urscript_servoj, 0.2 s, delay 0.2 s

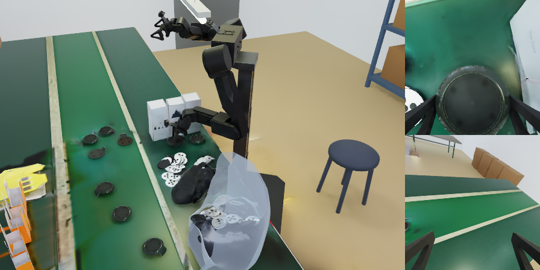R joints -63 46 59 -129 -19 -48 81, 581 -202 530, 96 0 -29, 9 -95 30, 99. L joints -19 -4 -23 105 -1 46 -59, 357 175 41, 40 18 -90, 39 -92 -1, 88. Torso joints 20. Base. Camera -200 1735 1205, 20 -80 -56, -97 -25 0
servoj([-1.1013, 0.7942, 1.0351, -2.2511, -0.3352, -0.8452, 1.4083]) # right
rq_move(3) # right
servoj([-0.3250, -0.0629, -0.3965, 1.8284, -0.0167, 0.7973, -1.0285]) # left
rq_move(30) # left
set_torso([0.020])
set_base([0.000, 0.000, 0.0000])

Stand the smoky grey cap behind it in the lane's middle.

servoj([-0.3259, -0.0579, -0.3965, 1.7916, 0.0135, 0.7904, -0.9790]) # left
rq_move(56) # left
set_base([0.000, 0.000, 0.0003])
